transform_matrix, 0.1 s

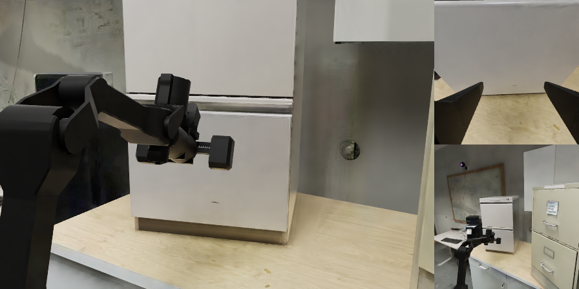R 555 144 228, 87 24 -44, 27 -96 0, 86. Camera -174 -348 462, 83 50 -23, 52 -86 0
matrix: 0.421 0.269 0.866 0.555 0.113 -0.963 0.244 0.144 0.900 -0.005 -0.435 0.228; gripper: 0.086

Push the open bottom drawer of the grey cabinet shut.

matrix: 0.422 0.261 0.868 0.552 0.110 -0.965 0.237 0.143 0.900 -0.005 -0.436 0.229
